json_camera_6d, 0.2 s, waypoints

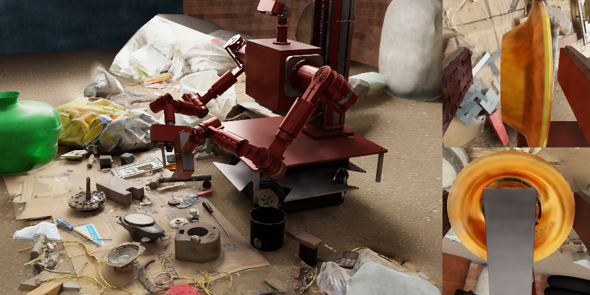R -184 70 1874, 12 90 -42, 92 5 38, 67. L -184 85 1872, -35 44 83, -13 -90 42, 48. Camera 898, 0 -94 -34
{"right": {"position": [-0.184, 0.070, 1.874], "rotation": [-0.361, 0.436, 0.825, 0.924, 0.049, 0.378], "gripper": 0.067}, "left": {"position": [-0.184, 0.085, 1.872], "rotation": [-0.926, -0.038, -0.375, -0.132, -0.899, 0.418], "gripper": 0.048}}

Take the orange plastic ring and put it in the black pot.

{"right": {"position": [-0.184, 0.070, 1.874], "rotation": [-0.360, 0.434, 0.826, 0.925, 0.050, 0.377], "gripper": 0.027}, "left": {"position": [-0.184, 0.082, 1.871], "rotation": [-0.926, -0.043, -0.376, -0.126, -0.901, 0.415], "gripper": 0.048}}
